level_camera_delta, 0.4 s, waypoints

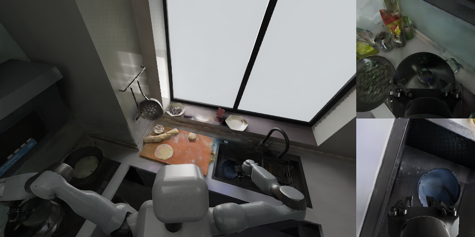R 463 1323 511, -3 98 19, 0 -19 98, 37. L -931 954 168, -45 87 -21, -42 0 91, 89. Camera 1499, -2 74 67, 100 3 0

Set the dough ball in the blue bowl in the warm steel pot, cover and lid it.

R503525502498496497499 L500500500500500500500
